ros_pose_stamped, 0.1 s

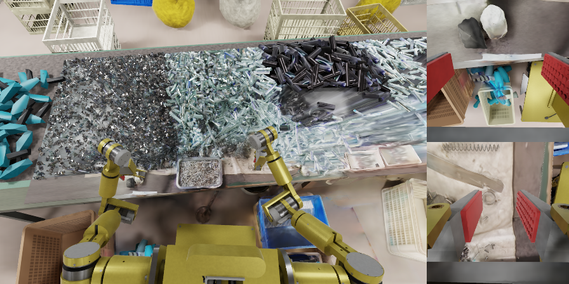R 525 -202 80, -1 1 -100, -100 3 1, 37. L 402 440 132, -4 0 -100, 2 -100 0, 83. Camera 48 33 1249, 46 0 -89, 3 -100 1
right_pose: {position: {x: 0.5251, y: -0.2023, z: 0.0801}, orientation: {x: 0.695, y: -0.719, z: -0.006, w: 0.001}}
right_gripper: {position: 0.0368}
left_pose: {position: {x: 0.4017, y: 0.4402, z: 0.1321}, orientation: {x: -1.000, y: -0.010, z: 0.019, w: 0.001}}
left_gripper: {position: 0.0830}

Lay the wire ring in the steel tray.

right_pose: {position: {x: 0.5447, y: -0.1763, z: 0.0647}, orientation: {x: 0.616, y: -0.788, z: 0.000, w: 0.001}}
right_gripper: {position: 0.0390}
left_pose: {position: {x: 0.4017, y: 0.4401, z: 0.1321}, orientation: {x: -1.000, y: -0.010, z: 0.019, w: 0.001}}
